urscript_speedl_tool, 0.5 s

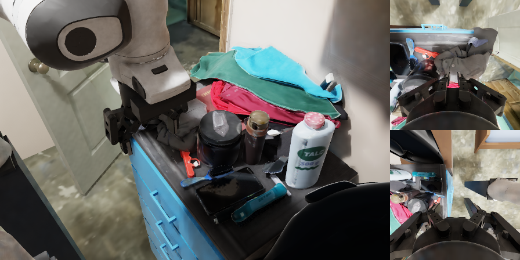R -79 438 385, 0 100 -2, -82 -1 -57, 85. L -66 594 649, 25 93 28, -58 -8 81, 21. Camera 744, 0 73 68, 100 0 0

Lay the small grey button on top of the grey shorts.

speedl(in_tool([0.000, 0.000, 0.000, 0.00, 0.00, 0.00]), a=5) # right
rq_move(0) # right
speedl(in_tool([-0.004, 0.001, -0.015, 0.00, 0.00, 0.00]), a=5) # left
rq_move(193) # left
